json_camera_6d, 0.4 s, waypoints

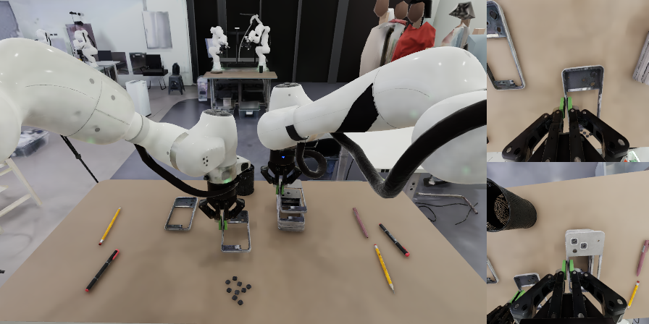R 120 91 901, 1 86 52, 100 2 -5, 5. L -60 185 810, 0 88 48, 100 -1 3, 5. Camera 585, 0 -89 -46
{"right": {"position": [0.120, 0.091, 0.901], "rotation": [0.058, -0.515, 0.855, 0.998, 0.021, -0.054], "gripper": 0.005}, "left": {"position": [-0.060, 0.185, 0.810], "rotation": [-0.033, -0.479, 0.877, 0.999, -0.014, 0.030], "gripper": 0.005}}

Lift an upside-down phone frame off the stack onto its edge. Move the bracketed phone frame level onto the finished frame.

{"right": {"position": [0.041, 0.032, 0.813], "rotation": [0.063, -0.491, 0.869, 0.894, 0.415, 0.170], "gripper": 0.000}, "left": {"position": [-0.160, 0.133, 0.902], "rotation": [0.011, -0.469, 0.883, 1.000, 0.020, -0.002], "gripper": 0.000}}
